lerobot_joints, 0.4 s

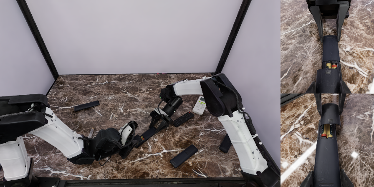R joints 35 142 103 -67 -54 -109, 274 -67 16, -57 61 -55, 74 67 -1, 37. L joints -69 107 32 43 -20 -10, 197 25 38, 59 -64 -49, -74 -67 -1, 36. Camera -174 -20 663, 73 3 -68, 4 -100 -1
{"right_j1.pos": 35.3, "right_j2.pos": 142.2, "right_j3.pos": 102.9, "right_j4.pos": -67.1, "right_j5.pos": -54.5, "right_j6.pos": -108.8, "right_grip.pos": 39, "left_j1.pos": -69.5, "left_j2.pos": 106.7, "left_j3.pos": 32.2, "left_j4.pos": 43.2, "left_j5.pos": -19.5, "left_j6.pos": -10.2, "left_grip.pos": 37}

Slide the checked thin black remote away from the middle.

{"right_j1.pos": 35.3, "right_j2.pos": 142.2, "right_j3.pos": 102.9, "right_j4.pos": -67.1, "right_j5.pos": -54.5, "right_j6.pos": -108.8, "right_grip.pos": 0, "left_j1.pos": -69.0, "left_j2.pos": 109.5, "left_j3.pos": 34.0, "left_j4.pos": 45.2, "left_j5.pos": -18.2, "left_j6.pos": -9.3, "left_grip.pos": 32}
